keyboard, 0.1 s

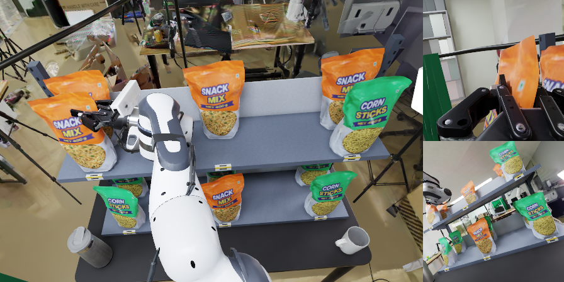R -417 493 544, -98 -14 15, 13 15 98, 28. Camera 1182, -4 77 64, 100 5 0

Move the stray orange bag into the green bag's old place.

> d2 f2 x27
